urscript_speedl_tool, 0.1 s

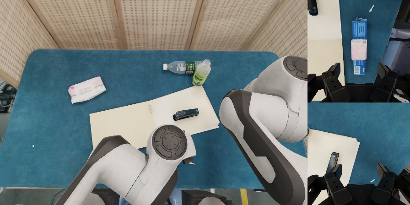R 300 649 200, 0 100 0, 52 0 -86, 68. L 28 686 56, -3 100 0, 23 0 -97, 73. Camera 883, 2 93 36, 100 -2 0

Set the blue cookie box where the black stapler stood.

speedl(in_tool([-0.002, 0.001, 0.004, 0.00, 0.00, 0.00]), a=5) # right
rq_move(50) # right
speedl(in_tool([0.000, 0.000, 0.000, 0.03, 0.01, 0.00]), a=5) # left
rq_move(34) # left
